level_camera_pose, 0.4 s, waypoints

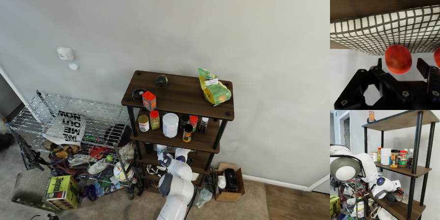R 144 1416 850, 12 59 80, -99 0 14, 70. Camera 1469, 0 76 65, 100 0 0
R536854462512559580401500514070

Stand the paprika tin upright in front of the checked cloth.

R527842418516574566403500524069
